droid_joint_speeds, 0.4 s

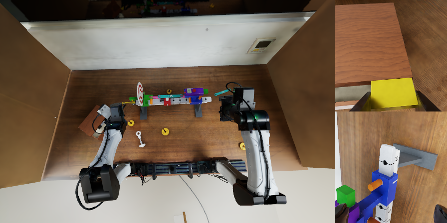R joints 0 69 80 -69 0 86, 290 -249 292, 54 0 -84, -84 -10 -53, 69. L joints 4 75 40 -17 -34 -38, 313 365 137, 47 60 -65, 81 -59 4, 34. Camera 40 22 909, 35 0 -94, -3 -100 -1

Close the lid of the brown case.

[0.00, 0.00, 0.00, 0.00, 0.00, 0.00, 0.25, -0.02, 0.06, -0.11, 0.19, -0.01, 0.00, 0.68]
